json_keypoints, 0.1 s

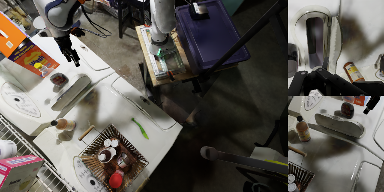R 576 149 224, 9 47 -88, -60 73 33, 82. Camera 289 637 930, -7 -26 -96, -96 26 0
{"arm": {"points": [565.3, 92.8, 329.1, 606.4, 112.1, 206.8, 545.4, 186.8, 240.8]}}

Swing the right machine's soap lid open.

{"arm": {"points": [557.9, 89.3, 331.2, 599.0, 105.9, 208.5, 538.4, 181.7, 241.2]}}
